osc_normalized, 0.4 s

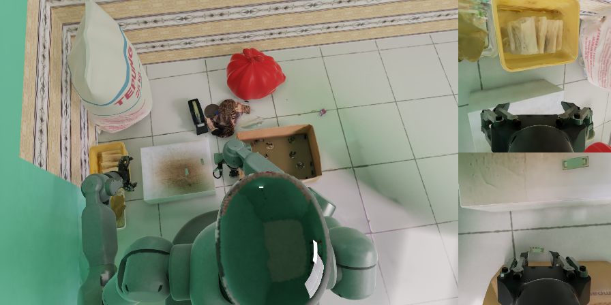R 397 16 36, 1 2 -100, 100 8 1, 38. L 373 418 169, 43 -16 -89, 90 11 42, 97. Camera 12 58 1509, 31 -2 -95, -2 -100 2

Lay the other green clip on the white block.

[-0.006, -0.003, -0.090, -0.016, -0.001, 0.012, 0.22, 0.000, 0.000, 0.000, 0.000, 0.000, 0.000, -1.00]
